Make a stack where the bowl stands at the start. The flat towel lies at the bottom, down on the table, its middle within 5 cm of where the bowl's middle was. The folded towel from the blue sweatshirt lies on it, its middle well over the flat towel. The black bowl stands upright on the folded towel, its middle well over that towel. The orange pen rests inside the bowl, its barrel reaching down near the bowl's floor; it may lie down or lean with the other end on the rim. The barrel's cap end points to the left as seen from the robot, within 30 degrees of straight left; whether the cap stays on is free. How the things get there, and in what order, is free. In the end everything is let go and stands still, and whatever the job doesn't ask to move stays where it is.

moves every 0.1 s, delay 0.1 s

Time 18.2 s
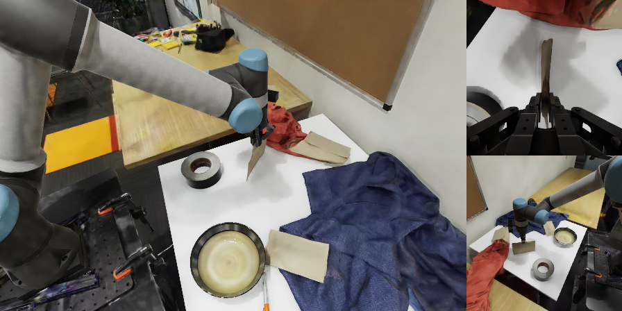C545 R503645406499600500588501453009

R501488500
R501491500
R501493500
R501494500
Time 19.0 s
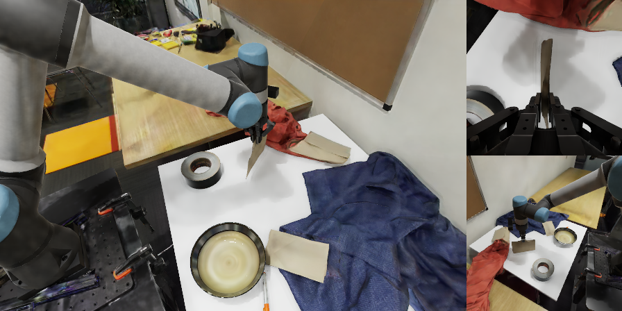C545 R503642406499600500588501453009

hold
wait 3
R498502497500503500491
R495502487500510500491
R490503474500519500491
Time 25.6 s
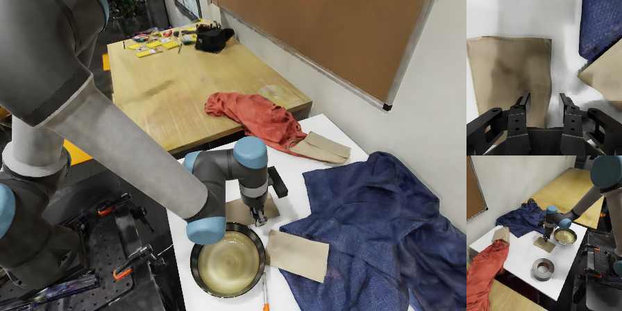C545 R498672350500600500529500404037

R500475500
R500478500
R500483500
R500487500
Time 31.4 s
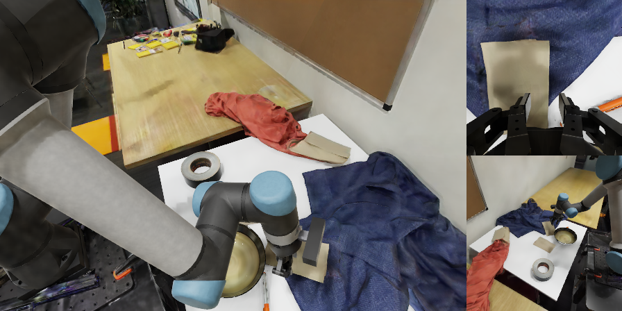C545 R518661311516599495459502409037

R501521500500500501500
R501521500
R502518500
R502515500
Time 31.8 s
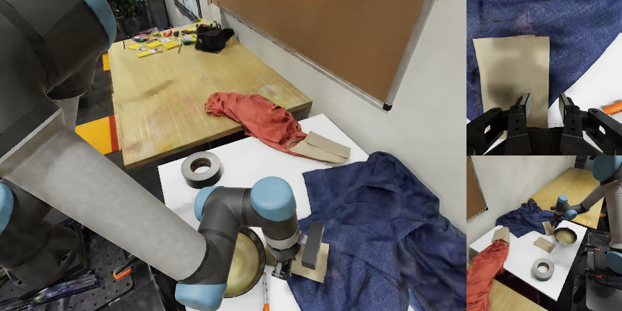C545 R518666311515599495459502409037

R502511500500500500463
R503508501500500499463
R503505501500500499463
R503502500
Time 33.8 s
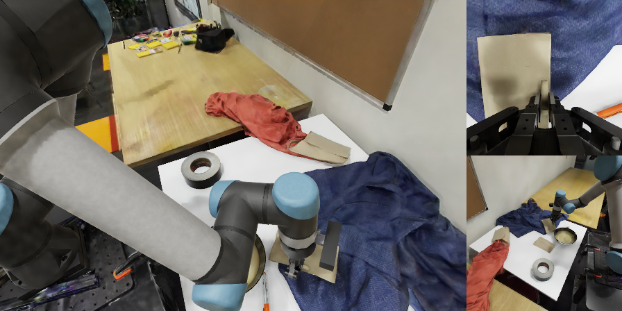C545 R523660309509600497459501409009

R506472496
R506471496501500503491
R505474497
R504474497
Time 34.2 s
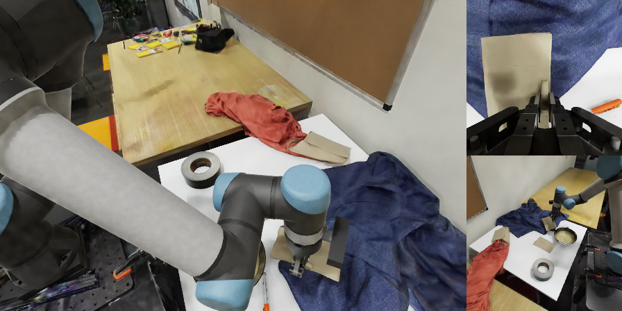C545 R524654309506600498459501409009

R502474498
R501473498501500501491
R501472498
R501471499
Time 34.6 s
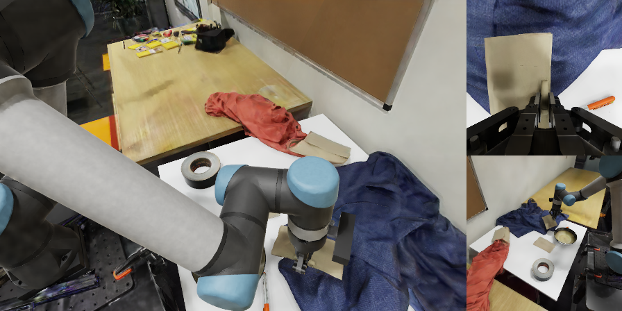C545 R524649308504600498459500409009

R501470499500500501491
R501475499
R500475499
R500475499500500501491
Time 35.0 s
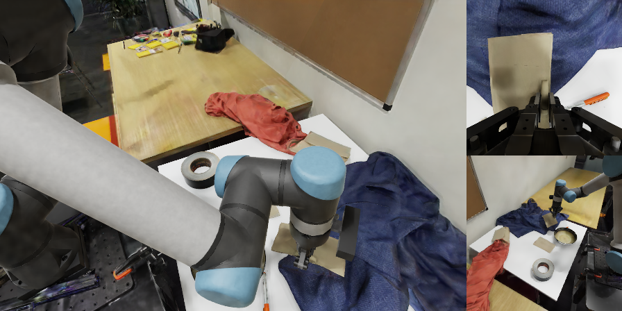C545 R525643308503600499459500409009

R500474499
R500472499
R500471499500500501491
R500471499
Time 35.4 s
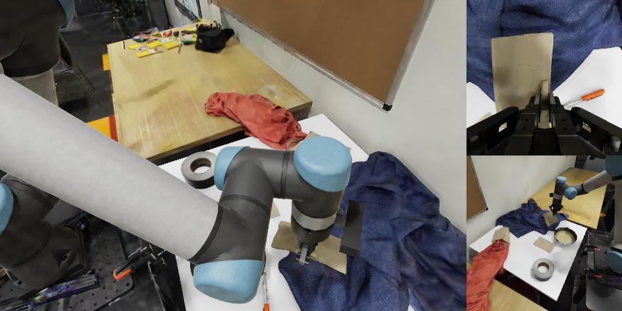C545 R524638308502600499459500409009

R500475499
R500475499
R500475499500500501491
R500474499
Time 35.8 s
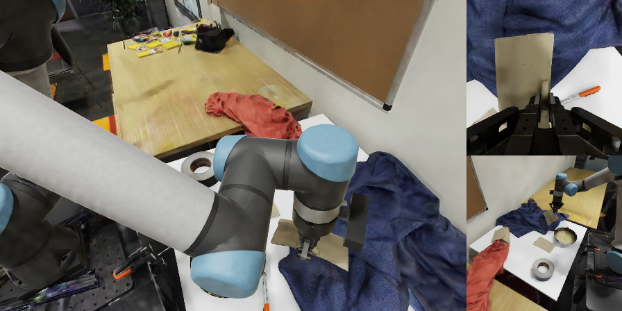C545 R524632308501600499459500409009

R500472499
R500472499501500501491
R500471499
R500475499
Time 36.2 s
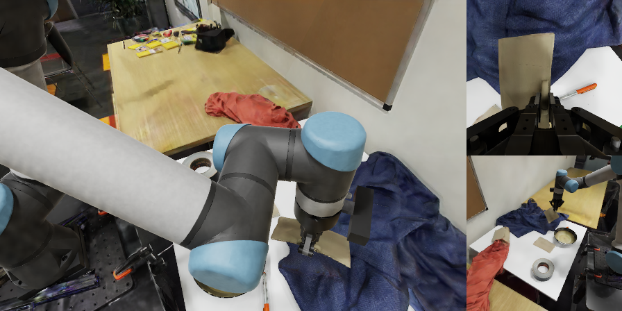C545 R525627308500600500459500409009

R500480499
R500484499
R500488499
R500491499
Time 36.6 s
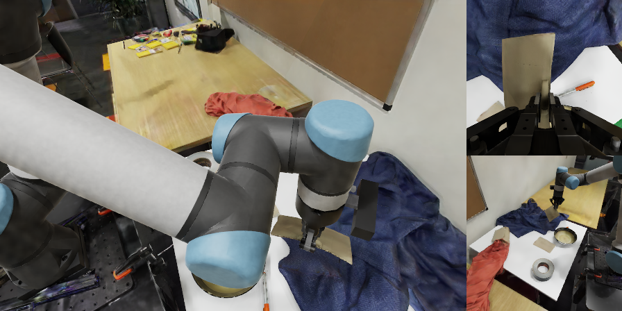C545 R525623308500600500458500409009

R500493499
R500495499
R500496499
R500497499
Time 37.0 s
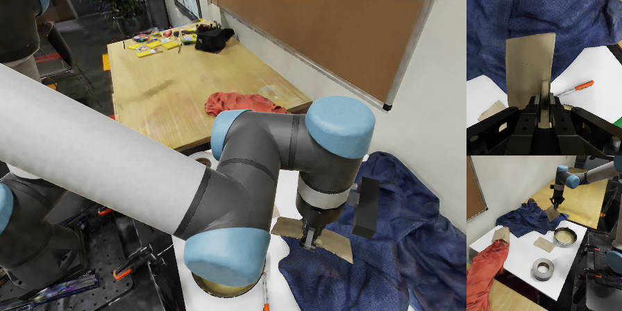C545 R525621308500600500458500409009

hold
hold
hold
hold
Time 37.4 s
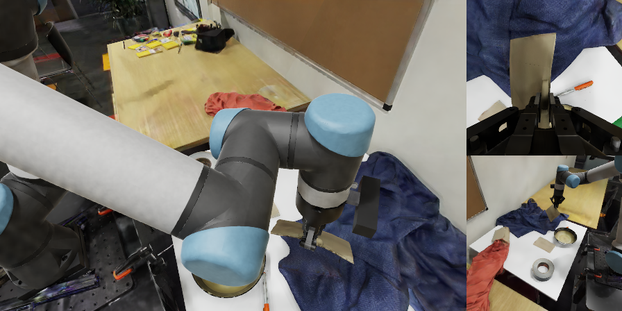C545 R525620308500600500459500409009

hold
R497507518500496501491
R486522562500484500491
R466542619500468500491
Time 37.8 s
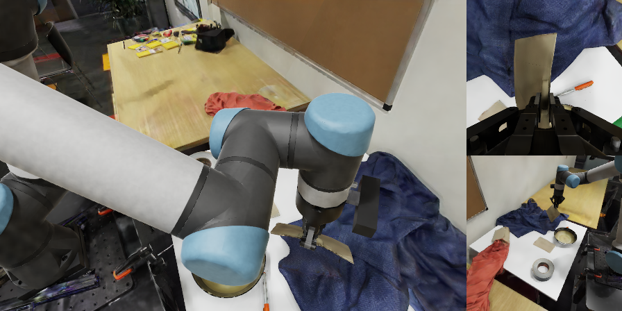C545 R524621309500600500459500409009

R467540611500469500491
R441553648500458501491
R450542614500467501491
R426549633499459501491
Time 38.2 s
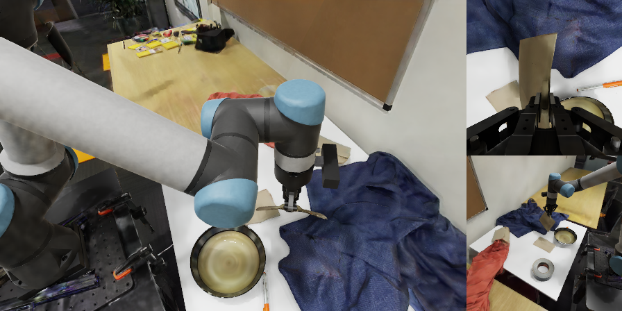C545 R517630336500600500484500401009

R439538600499469501491
R424541605499465500491
R441531576500474500491
R444528564500477500491
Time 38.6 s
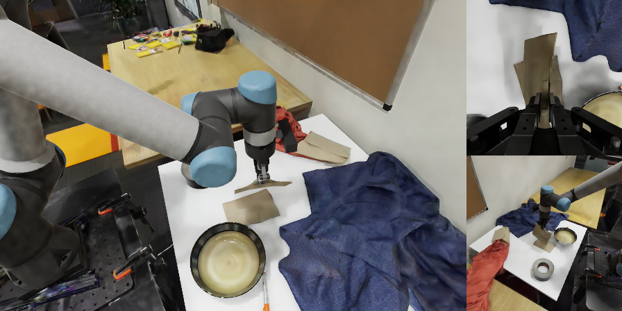C545 R502639363500600500513500401009

R461520542500484501491
R473514526500490501491
R484509514500494501491
R490506507500497501491
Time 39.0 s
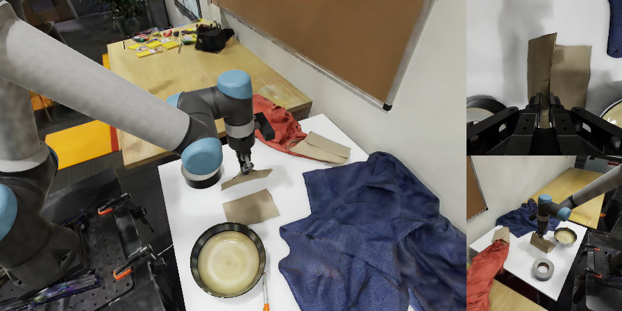C545 R492643375501600500528500404009

R494505504
R495504502
R497504501
R498503500
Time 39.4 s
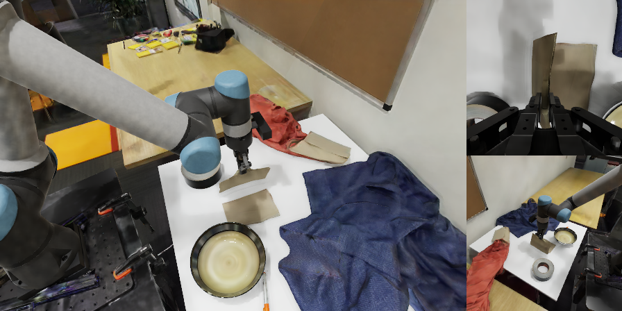C545 R490644376500600500530500404009

R499502500
hold
hold
hold
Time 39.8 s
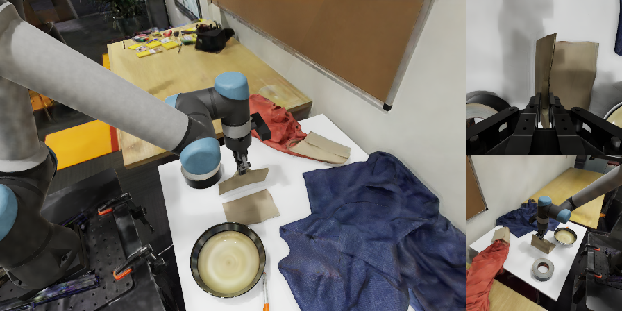C545 R490645376500600500530500405009

hold
hold
R502502494
R504505489
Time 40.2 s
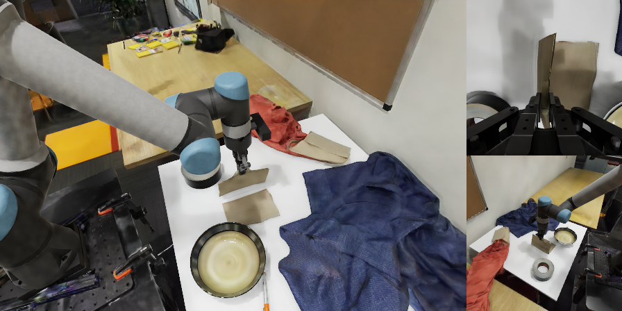C545 R490645376500600500530500405009

R505507485
R506510481
R506511479
R506511478
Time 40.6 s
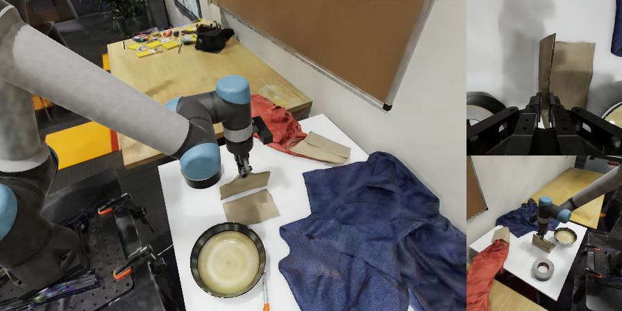C545 R491646373500600500530500404009

R506512478
R505510481
R505511482
R505511482
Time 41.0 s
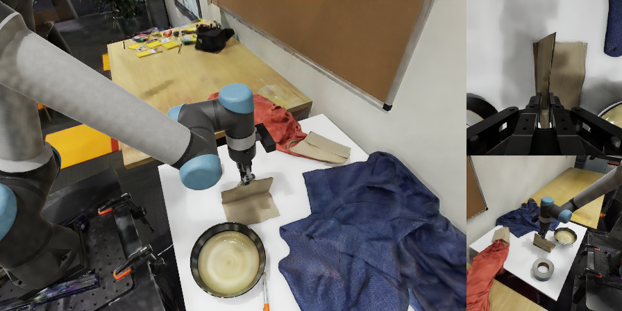C545 R492649368500600500530500404009

R505513481
R506514480
R506514480
R506514479
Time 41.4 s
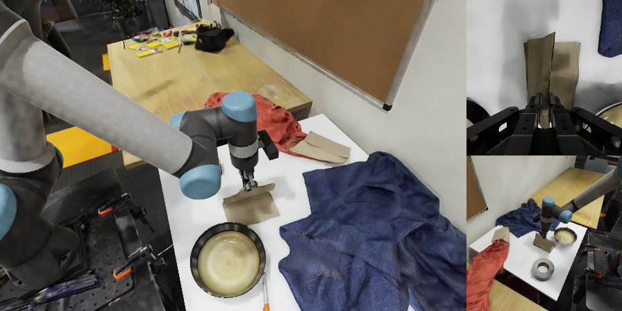C545 R494652364500600500530500404009

R506514479
R505513482
R504514483
R504516485
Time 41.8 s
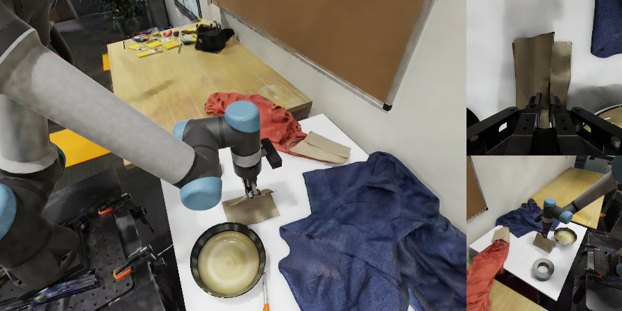C545 R495655360500600500530500404009

R504518485
R504519485
R504520485
R504520485
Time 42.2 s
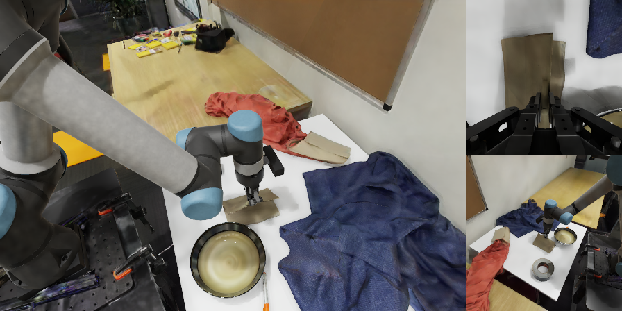C545 R496659356500600500530500404009

R504519486
R503520487
R502521489
R502523491
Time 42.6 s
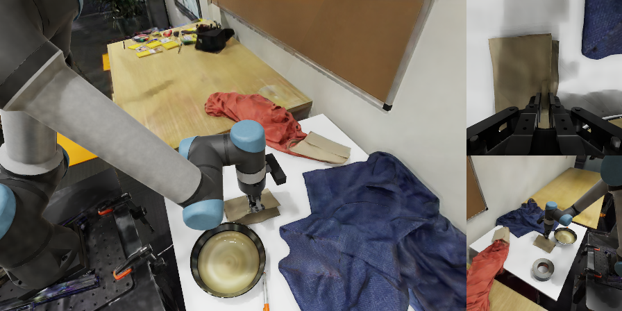C545 R497663353500600500530500404009

R502524492
R502524493
R502524493
R501519495500500500528
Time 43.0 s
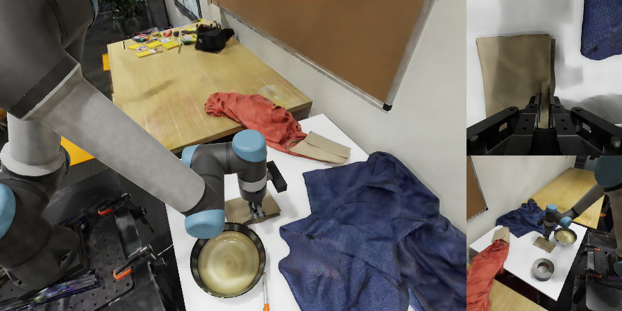C545 R498669351500600500530500404009

R501513496500500500528
R501507497500500500528
R501504498500500500528
R501496498500500500521
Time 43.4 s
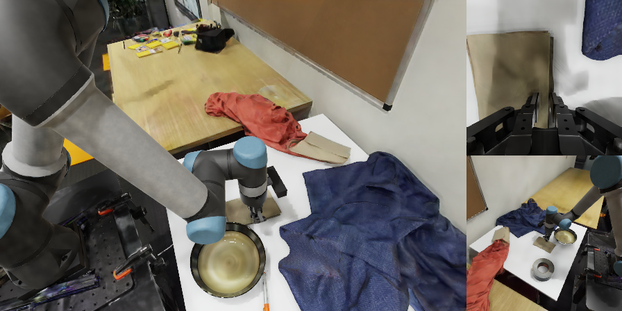C545 R498673350499600500530500404024

R501489499500500500506
R501482499
R502477499
R502477500
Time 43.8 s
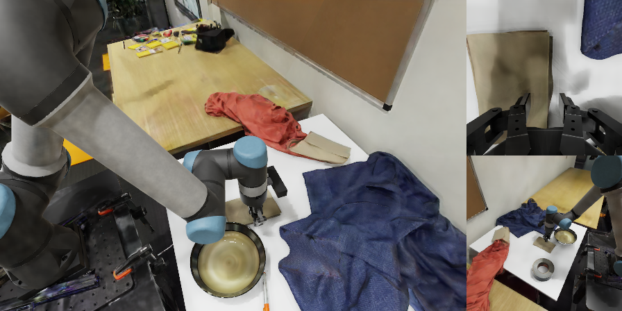C545 R497671350499600500530501404037

R502476500
R502475500
R502474500
R502472500
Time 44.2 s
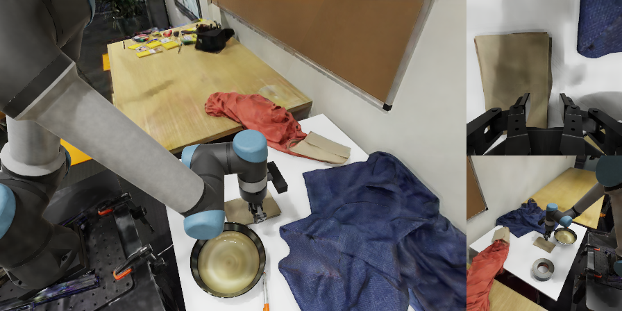C545 R497667350499600500530501404038

R502475500
R502480500
R502484500
R503489500
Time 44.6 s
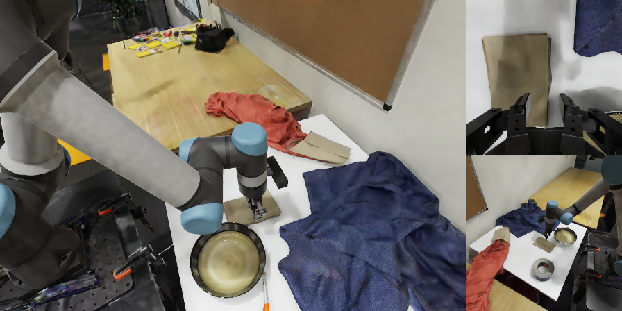C545 R497662350499600500530501404038

R503492500
R503494500
R503495500
R502495500
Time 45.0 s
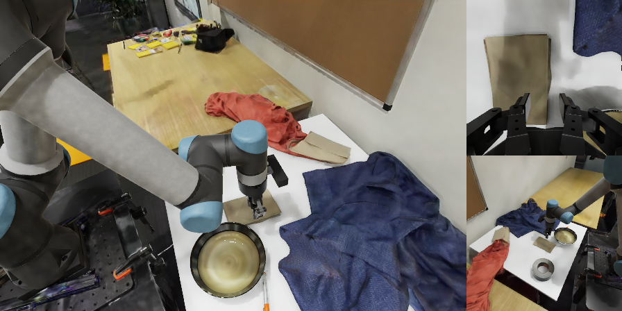C545 R497661350499600500530501404038

R502495500
R502496500
R501498500
hold
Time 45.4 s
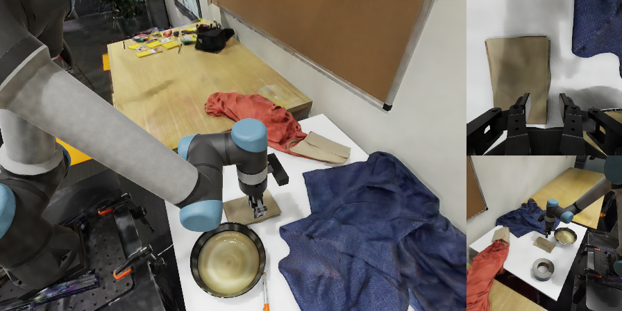C545 R498659350499600500530500404038

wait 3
R498501499499501500500
R494502499496505502500
R489502497491510503500
R482501496485516505500
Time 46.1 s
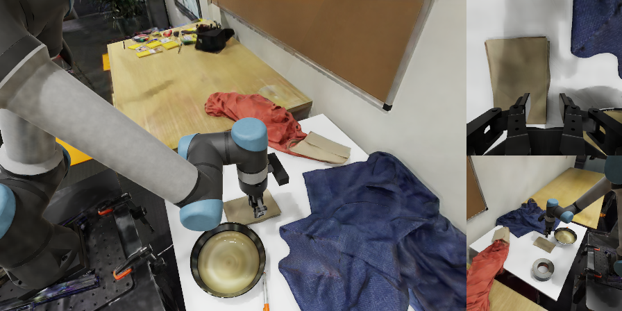C545 R498659350499600499528500404038

R477499494480522506500
R473496493475526505500
R472492492471528503500
R473488491469528500500
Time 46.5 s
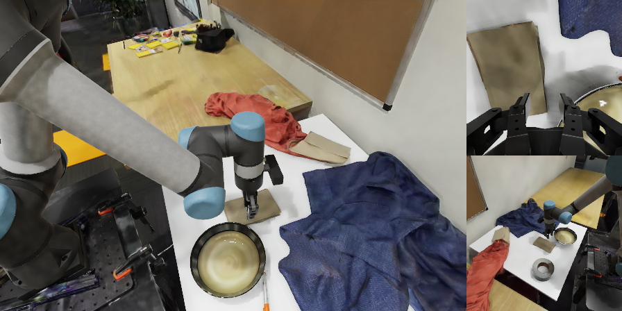C545 R493659349493599485513486402038

R476484491469526497500
R480482492470523494500
R484482493474518493500
R489485495480513494500
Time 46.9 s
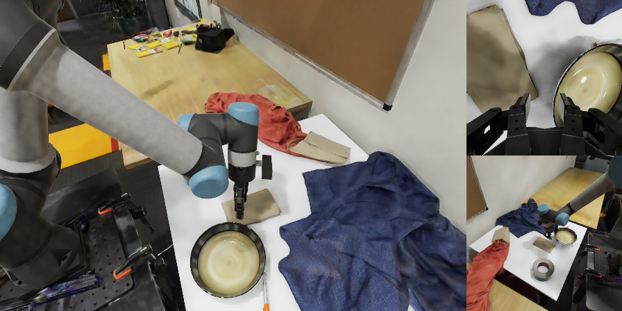C545 R487656347489592463491462408038

R493489497487508496500
R496493499493505497500
R498496500496503498500
R500498500
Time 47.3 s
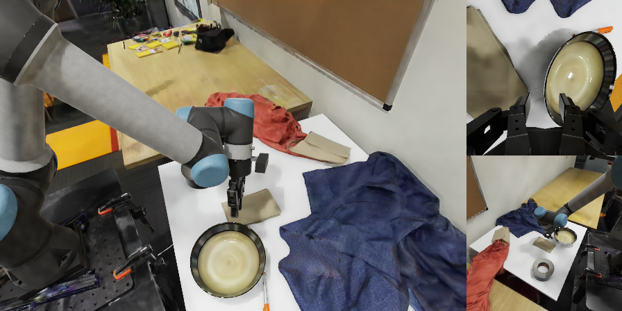C545 R484653346489587452482451415038

hold
hold
hold
hold
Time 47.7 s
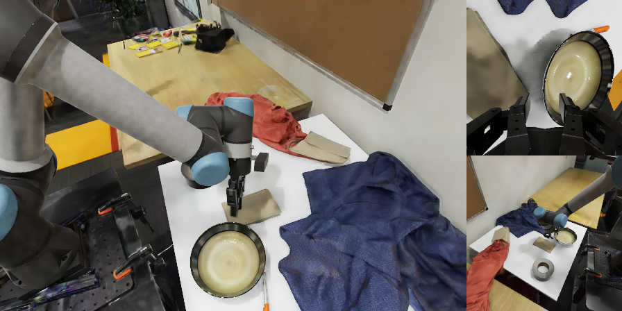C545 R484653346489586451480450416038

hold
R499506497
R498511494
R497516491
R496521489
R495523488
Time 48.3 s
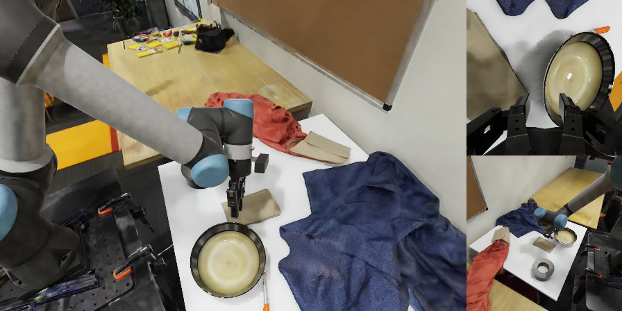C545 R485654345490587451480450416038

R496520489
R495520489
R495521488
R495522488
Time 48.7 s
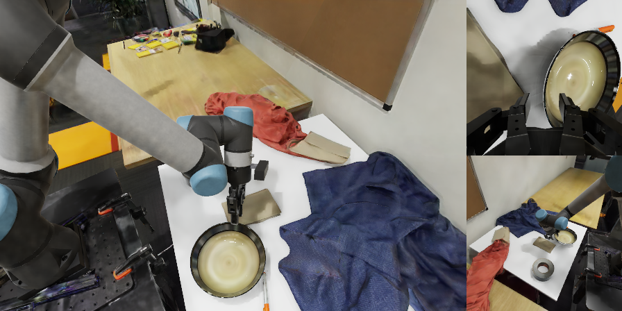C545 R484658343490587451480450416038

R495522488
R495522488
R495521489
R495518490
